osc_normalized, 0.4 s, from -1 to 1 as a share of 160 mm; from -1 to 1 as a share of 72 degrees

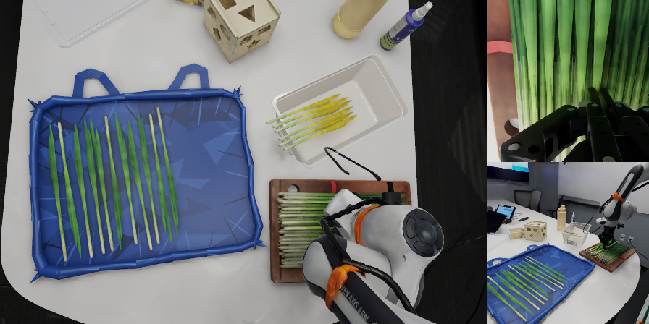R 409 -134 69, 0 0 -100, -100 0 0, 6. Camera 435 198 853, 17 -15 -97, -1 -99 15

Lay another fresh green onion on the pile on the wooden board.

[-0.004, 0.003, 0.036, 0.000, 0.000, -0.007, 0.57]
